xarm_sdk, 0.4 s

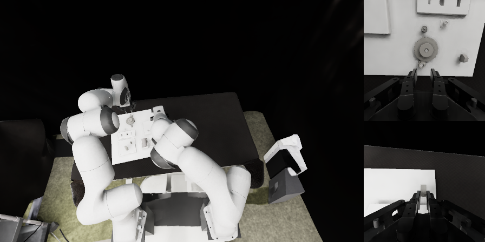R 633 88 53, 69 14 -71, 19 -98 -1, 11. L 673 300 78, 1 4 -100, -20 98 3, 28. Camera -175 -33 1194, 55 -3 -83, -6 -100 -1
right.set_servo_cartesian([633.4, 88.0, 52.9, -179.6, -44.7, 10.5])
right.set_gripper_position(113)
left.set_servo_cartesian([672.8, 300.4, 77.9, 178.0, 1.0, -168.5])
left.set_gripper_position(281)

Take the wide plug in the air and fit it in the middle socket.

right.set_servo_cartesian([559.5, 136.0, 110.0, -181.2, -37.3, 23.1])
right.set_gripper_position(0)
left.set_servo_cartesian([602.5, 259.3, 157.5, 181.3, -18.9, -156.8])
left.set_gripper_position(361)
